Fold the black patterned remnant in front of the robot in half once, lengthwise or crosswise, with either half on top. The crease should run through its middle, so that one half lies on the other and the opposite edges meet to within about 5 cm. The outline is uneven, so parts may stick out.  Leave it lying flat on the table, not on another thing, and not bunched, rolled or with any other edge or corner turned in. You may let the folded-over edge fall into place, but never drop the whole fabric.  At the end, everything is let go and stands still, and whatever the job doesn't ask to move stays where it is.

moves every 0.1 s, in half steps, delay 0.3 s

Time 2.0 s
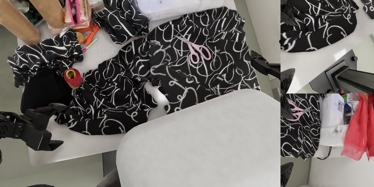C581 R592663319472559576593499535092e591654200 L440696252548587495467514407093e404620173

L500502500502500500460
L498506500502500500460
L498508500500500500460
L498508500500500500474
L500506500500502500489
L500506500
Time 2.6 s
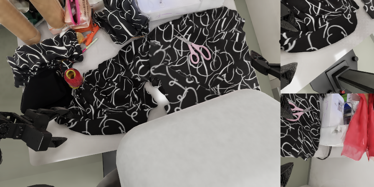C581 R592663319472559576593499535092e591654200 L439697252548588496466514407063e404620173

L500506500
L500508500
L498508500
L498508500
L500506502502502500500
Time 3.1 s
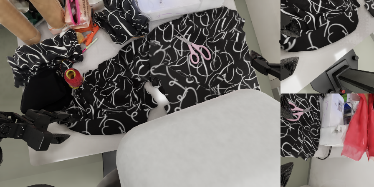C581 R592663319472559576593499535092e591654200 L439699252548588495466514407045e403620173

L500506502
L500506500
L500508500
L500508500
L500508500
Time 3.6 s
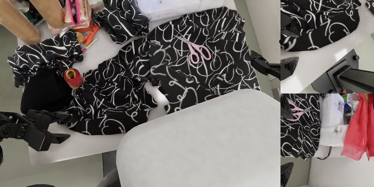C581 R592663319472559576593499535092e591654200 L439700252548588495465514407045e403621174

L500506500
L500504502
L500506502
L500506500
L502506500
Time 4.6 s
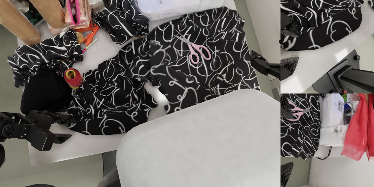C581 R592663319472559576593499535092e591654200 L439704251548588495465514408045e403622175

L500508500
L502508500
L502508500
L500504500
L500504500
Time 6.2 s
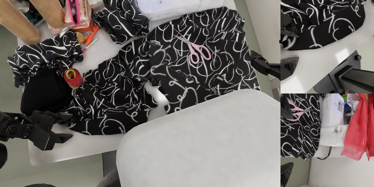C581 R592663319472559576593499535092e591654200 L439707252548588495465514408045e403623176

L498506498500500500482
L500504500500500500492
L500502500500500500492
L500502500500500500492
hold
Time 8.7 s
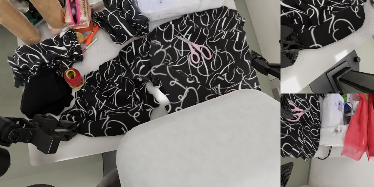C581 R592663319472559576593499535092e591654200 L442706249548588497469514406009e407622171

L516456490498490500492
L511446494494494501492
L508434499494496501492
L508424501496496501492
L508420499496494501492
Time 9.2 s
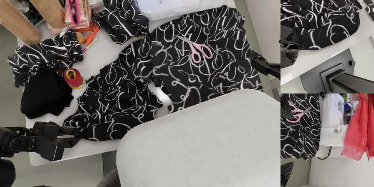C581 R592663319472559576593499535092e591654200 L447697245548588500478511403009e412620162

L508418497496494501492e482466495
L507418491492494503492e474456498
L505420482487494504492
L507420477487492504492
L508418473487490504492e487462492
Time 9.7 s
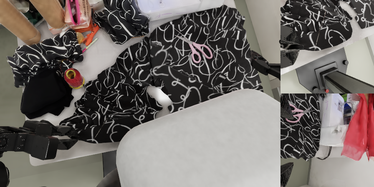C581 R592663319472559576593499535092e591654200 L449678244548588497484505401009e411616160

L512424473488490502492e478454499
L510434471485492504492
L516442472483492504492
L522444477485494504492e466474527
L514466488493498503492e475474519
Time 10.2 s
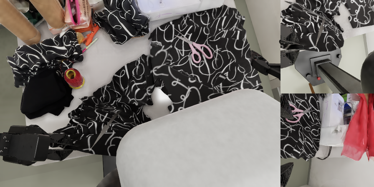C581 R592663319472559576593499535092e591654200 L452659237547587489493491401009e407608160

L498490498
L498500498
hold
hold
hold
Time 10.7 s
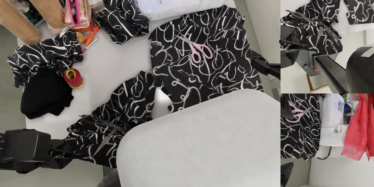C581 R592663319472559576593499535092e591654200 L455651233546587483497483402009e402604164

hold
L511496508498504500492
L518494515498508500492
L520492517498512502492
L520492517498510502492e452462570
L519492519498510502492e455462572
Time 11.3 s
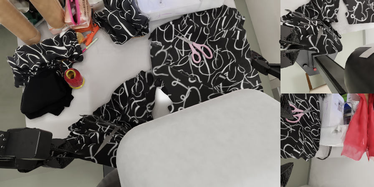C581 R592663319472559576593499535092e591654200 L456650234547587482496482402009e400603167

L518492519498510502492
L519492519498510502492
L519492519498510502492
L512496512498508500492
L510496516498506500492
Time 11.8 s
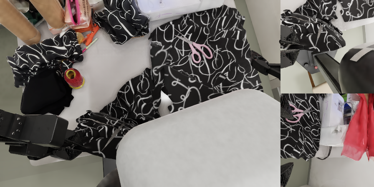C581 R592663319472559576593499535092e591654200 L462648239544586476487480403009e389596184

L513496520498506500492
L513496524498508502492
L513494524498508502492
L513494524498508502492
L513496524498508502492
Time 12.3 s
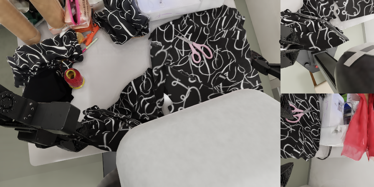C581 R592663319472559576593499535092e591654200 L466647243543586472481478404009e385590199

L515496524498508502492
L513496522498506502492
L511496524498506502492
L510498528498506500492
L510498530496504499492
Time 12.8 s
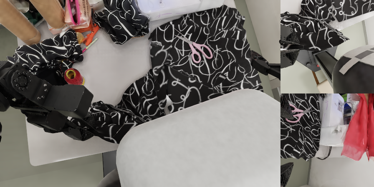C581 R592663319472559576593499535092e591654200 L469646249540586468475476406009e384582214

L508500525496504501492
L508500525
L510500526498504502492
L510500528496506499492
L510500530496506499492
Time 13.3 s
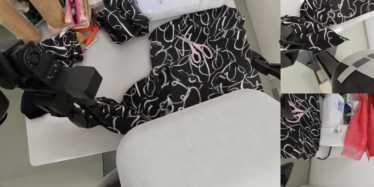C581 R592663319472559576593499535092e591654200 L472645256538585465471475408009e386577225

L504500517
L504502517
L507504523498502502492
L508506527
L508506527498502502492
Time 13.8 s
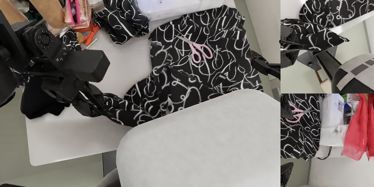C581 R592663319472559576593499535092e591654200 L474645262537585462468473409009e389574234

L506506527496502501492
L506506529
L506506529498502502492
L506506529498504502492
L503504519
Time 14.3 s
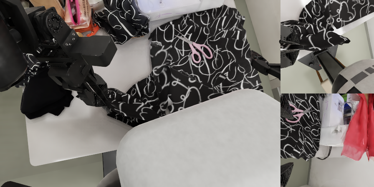C581 R592663319472559576593499535092e591654200 L476646268535584459467470410009e392572241

L501508518
L501512522498500502492
L502516527496500501492
L503518525496500501492
L501518524495500503492
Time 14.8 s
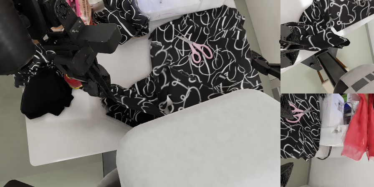C581 R592663319472559576593499535092e591654200 L477648274534584457465469411009e395571247

L501516524495502503492
L502516527
L500518526496500501492
L500512514
L500514512
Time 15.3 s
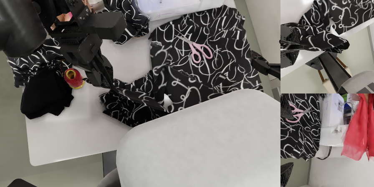C581 R592663319472559576593499535092e591654200 L478651281532583455465466413009e399572253

L500518516498502502492
L499522522496502501492
L499524522
L499524522495500503492
L499522520
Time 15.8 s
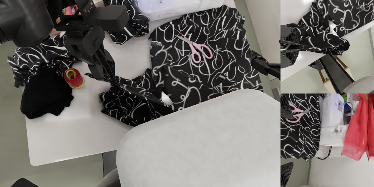C581 R592663319472559576593499535092e591654200 L478655285532582452464464414009e403574258

L501522520496502501492
L501522520
L499524520
L499526518497500504492
L500526516
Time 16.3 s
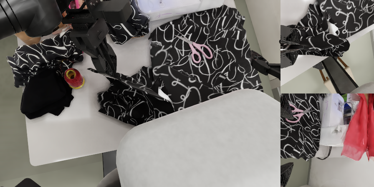C581 R592663319472559576593499535092e591654200 L479660291530581450464461415009e407577263

L500526516498502502492
L497526518
L499526518498502502492
L500526516
L499526518498502502492
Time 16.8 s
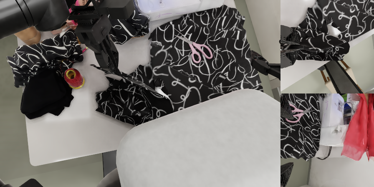C581 R592663319472559576593499535092e591654200 L479666296529581448464459416009e411580267

L497516510
L499516510
L500522514
L499526518
L499526518
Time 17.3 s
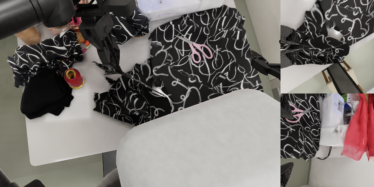C581 R592663319472559576593499535092e591654200 L479671300528580447463458417009e415583271

L499526518500502502492
L500526516
L500526516
L498528516
L497520510
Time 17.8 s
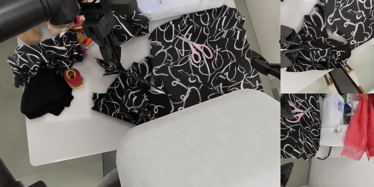C581 R592663319472559576593499535092e591654200 L480676304528580447462458417009e419587273

L495522507498502502492
L495524509
L495528509
L493528505
L492528503499502504492
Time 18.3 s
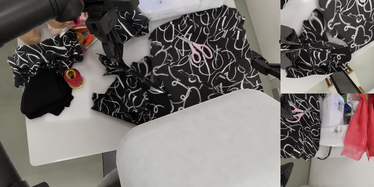C581 R592663319472559576593499535092e591654200 L481679308528580446461459418009e423590275

L492528503
L490528501497502506492
L488528498497502506492
L486528496497502506492
L484528496497500506492e512504504
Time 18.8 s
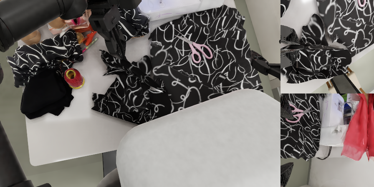C581 R592663319472559576593499535092e591654200 L483682311528580447459460418009e427593277

L484528496497500506492e512502504
L483526493497502508492
L483526491497502508492
L481524491497502506492
L489518494
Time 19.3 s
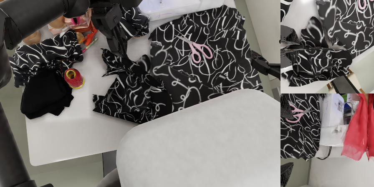C581 R592663319472559576593499535092e591654200 L484684314528580447459460418009e431594278

L496510501
L498510502
L497508504
L497508504
L499508504
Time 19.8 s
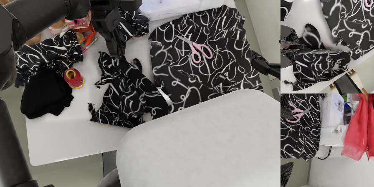C581 R592663319472559576593499535092e591654200 L482687313526580446459458419009e433596279

L499508504
L497506504
L498504502
hold
hold
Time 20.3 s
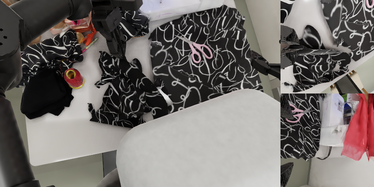C581 R592663319472559576593499535092e591654200 L482689314526580445459458419009e434597279

hold
L499496506500502502529
L500488512500502502529
L491464517500500500540
L481444518500500498528
L470426514502498498517
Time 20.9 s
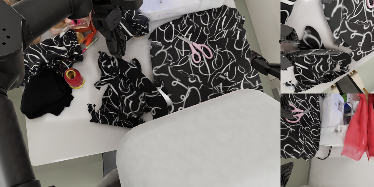C581 R592663319472559576593499535092e591654200 L482689315525580445459457419020e435597279

L465422503502498500507
L454416497
L448414497
L438408495e455434477
L432406492e457432474
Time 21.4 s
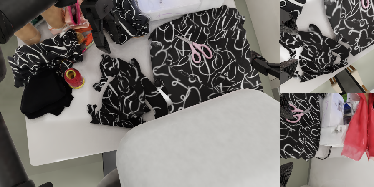C581 R592663319472559576593499535092e591654200 L475674316525580445459457419055e429589278

L454442497
L484482500
L501500496
hold
hold
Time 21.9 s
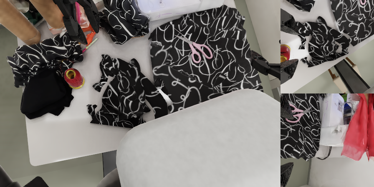C581 R592663319472559576593499535092e591654200 L463656316525580446460458419055e420577273

hold
hold
hold
hold
hold
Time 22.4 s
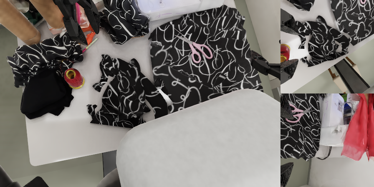C581 R592663319472559576593499535092e591654200 L463656315525580445460457419055e420577273

hold
hold
hold
hold
hold
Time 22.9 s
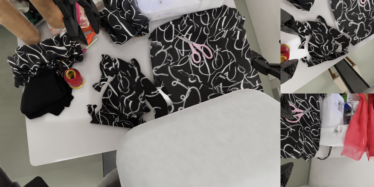C581 R592663319472559576593499535092e591654200 L463656315525580445460457419055e420577273

hold
hold
hold
hold
hold
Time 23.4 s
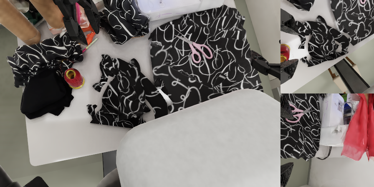C581 R592663319472559576593499535092e591654200 L463656315525580445460457419055e420577273

done
